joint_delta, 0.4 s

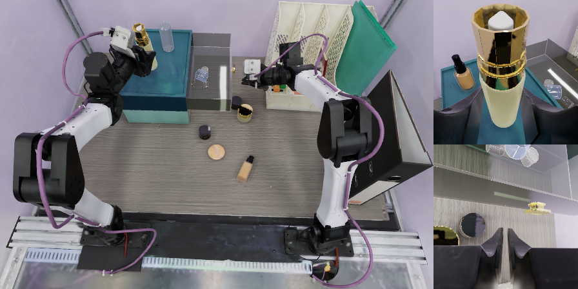R joints 12 124 99 -20 -52 -73, 516 -75 131, 25 86 -43, 86 0 51, 8. L joints -1 90 56 40 21 3, 490 238 278, 92 -38 9, -37 -93 -8, 41. Camera -128 7 834, 48 1 -88, 4 -100 1

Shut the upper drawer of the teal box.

R523506505526520525501 L500500500500499500459
